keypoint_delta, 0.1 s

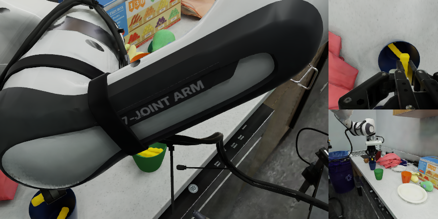R -181 491 249, -2 100 -2, 60 0 -80, 11. Camera 612, 0 76 65, 100 0 0

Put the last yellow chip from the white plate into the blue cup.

R494505500511500495497500512
